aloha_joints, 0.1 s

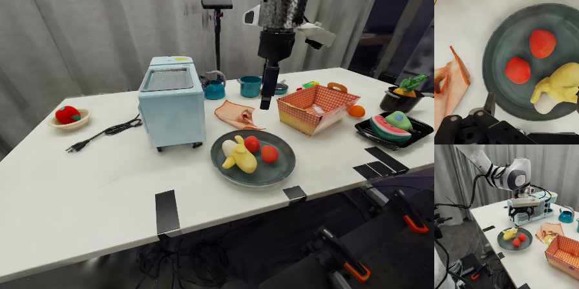R joints 3 -1 8 -135 4 135 -46, 492 100 179, 1 4 -100, -81 59 2, 89. Camera 133 389 387, 73 -30 -62, -40 -92 -3
[0.048, -0.026, 0.138, -2.358, 0.065, 2.356, -0.805, 1.00]

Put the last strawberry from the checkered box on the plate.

[0.045, -0.057, 0.138, -2.390, 0.101, 2.339, -0.824, 1.00]
